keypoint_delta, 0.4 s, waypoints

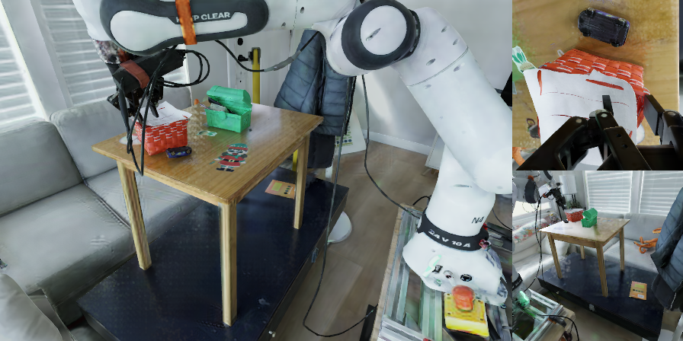R -275 253 686, 2 94 34, -68 26 -68, 36. Camera 369, 0 52 86, 100 0 0

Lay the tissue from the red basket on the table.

R496507502496504490504500494
